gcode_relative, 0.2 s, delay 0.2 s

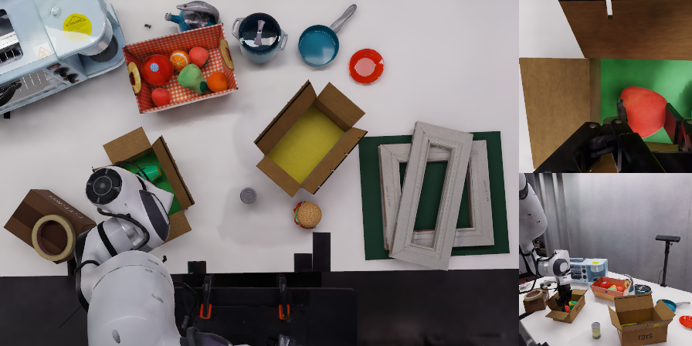R 425 233 61, -10 -4 -99, 89 45 -11, 39. Camera 441 -23 1165, 6 -2 -100, 0 -100 2

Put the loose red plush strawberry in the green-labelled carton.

G91 G1 X0.2 Y-0.5 Z-5.9 A0.0 B0.0 C0.0 S0.2
